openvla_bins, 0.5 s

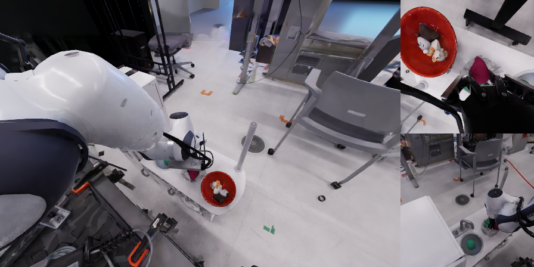R -34 193 714, 13 76 63, -98 -2 22, 50. Camera 719, -5 -63 -77

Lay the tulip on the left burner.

129 126 127 128 128 128 255
